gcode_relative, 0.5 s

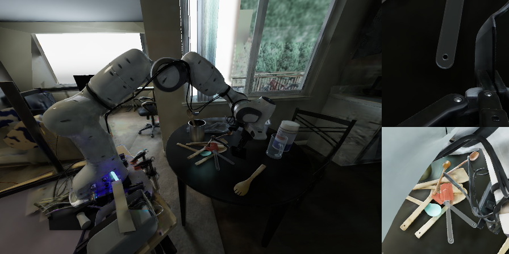R 645 -296 107, 0 29 -96, 98 19 6, 3. Camera 11 -574 592, 58 67 -45, 75 -66 -3

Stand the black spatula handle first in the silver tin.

G91 G1 X-0.7 Y-2.8 Z3.6 A-0.1 B-0.1 C0.0 S0.0
